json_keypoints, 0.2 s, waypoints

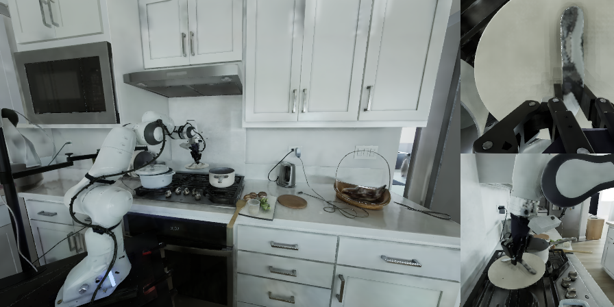R 575 483 198, 14 9 -99, -17 98 6, 21. Camera 113 -724 486, 54 82 -17, 83 -55 0
{"arm": {"points": [558.8, 472.1, 316.5, 578.6, 462.7, 196.7, 571.5, 502.7, 199.4]}}

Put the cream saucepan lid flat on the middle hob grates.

{"arm": {"points": [552.6, 483.2, 273.2, 572.5, 485.2, 154.4, 568.6, 505.2, 155.8]}}
